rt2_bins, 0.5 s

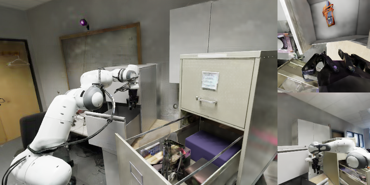R 700 79 364, -7 2 -100, 100 2 -7, 56. Camera -150 -576 768, 80 55 -25, 56 -83 -4

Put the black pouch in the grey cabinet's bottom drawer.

0 105 77 145 128 129 96 114
